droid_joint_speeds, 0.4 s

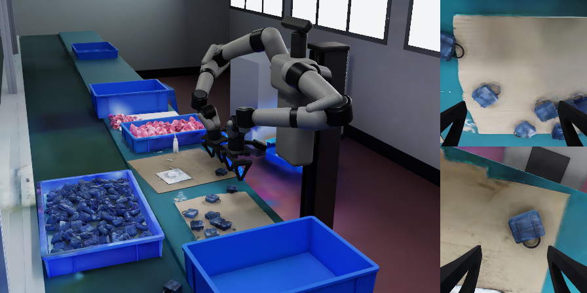R joints -60 48 -80 -110 -41 -48 -68, 271 -100 98, -16 -8 -98, -30 95 -3, 64. L joints -16 78 -23 -140 -32 -48 -81, 306 185 149, 1 1 -100, -1 100 1, 90. Camera 912 1700 841, -32 -88 -34, -94 34 0

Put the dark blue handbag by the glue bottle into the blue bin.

[0.01, -0.13, 0.00, 0.07, -0.11, -0.23, 0.02, 0.29, 0.00, 0.00, 0.00, 0.00, 0.00, 0.00, 0.00, 0.01]
